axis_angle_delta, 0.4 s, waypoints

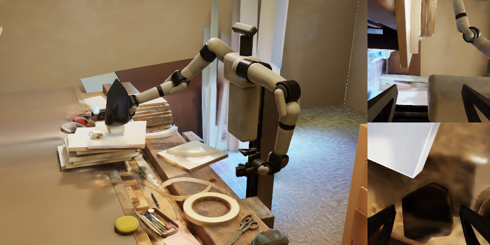R 514 -352 30, 11 18 -98, 38 -92 -13, 75. L 93 201 127, 29 -96 1, 6 3 100, 74. Camera 905 1704 913, -32 -88 -34, -94 34 0

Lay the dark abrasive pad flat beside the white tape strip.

right position: -0.2 0.2 -0.9; rotation: -0.96 0.12 -0.26 3.4; gripper: 7.6
left position: 0.0 0.0 0.0; gripper: 7.4
